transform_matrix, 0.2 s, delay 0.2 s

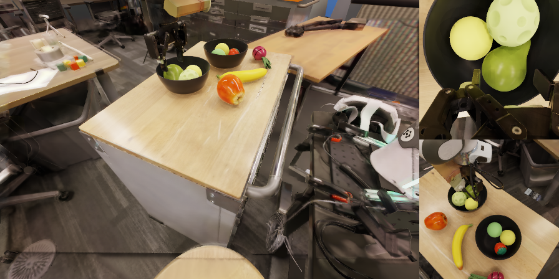R 696 13 71, -2 -1 -100, 14 99 -1, 72. Camera 370 446 305, 29 -61 -74, -91 -41 -2
matrix: -0.990 0.143 -0.019 0.696 0.143 0.990 -0.006 0.013 0.018 -0.009 -1.000 0.071; gripper: 0.072

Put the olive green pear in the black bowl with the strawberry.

matrix: -0.985 0.170 0.003 0.699 0.170 0.985 -0.002 0.013 -0.003 -0.001 -1.000 0.037; gripper: 0.071
